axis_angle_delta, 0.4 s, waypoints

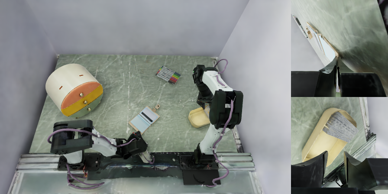R 278 -378 95, -11 -50 -86, -41 -76 50, 36. L 151 4 11, 58 -50 -64, -46 45 -77, 0. Camera -180 10 948, 52 -4 -85, -1 -100 4

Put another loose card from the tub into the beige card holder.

right position: -0.1 -1.3 -2.8; rotation: -0.56 0.81 -0.18 2.8; gripper: 3.6
left position: -0.1 0.0 -0.6; rotation: 0.14 0.98 -0.16 1.3
